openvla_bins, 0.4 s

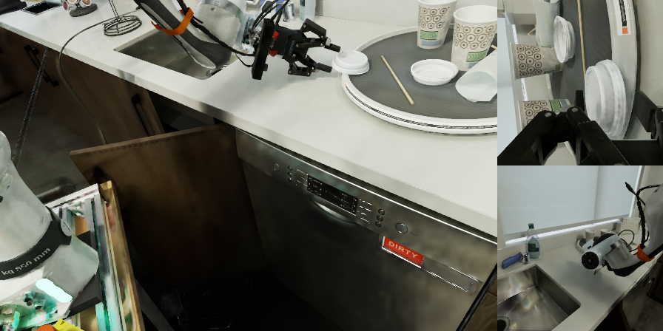R 203 -259 818, 94 33 -6, -19 65 73, 51. Camera 1207, -17 -72 -67

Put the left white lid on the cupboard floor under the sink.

133 129 126 128 128 128 148
